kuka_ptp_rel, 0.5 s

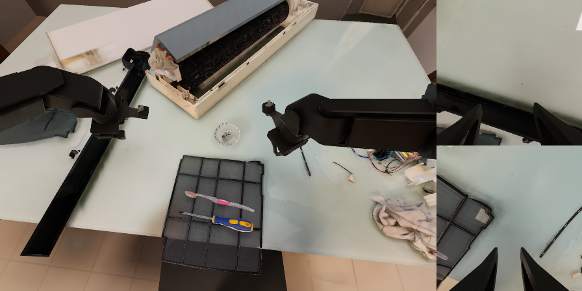R joints -60 37 97 -105 -75 -40 67, 480 -151 100, 2 1 -100, 52 -85 0, 26. L joints 53 -53 -73 87 34 -45 -55, 544 305 116, 22 1 -98, -97 -5 -22, 60. Torso joints 20. Base. Camera 216 27 582, 50 0 -87, 0 -100 0

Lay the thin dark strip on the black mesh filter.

R: PTP_REL {A1 0.98, A2 3.85, A3 -6.44, A4 7.99, A5 -6.36, A6 -2.15, A7 -1.48}
R: GRIP(29.6)
L: GRIP(60.1)
